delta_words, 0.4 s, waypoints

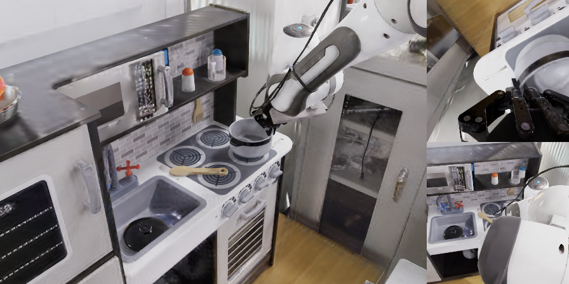R 158 599 984, -7 95 31, -96 2 -27, 7. Camera 737, 0 54 84, 100 1 0

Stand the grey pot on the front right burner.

R left 2 down 18 tipnear 1 ccw 2 close 7
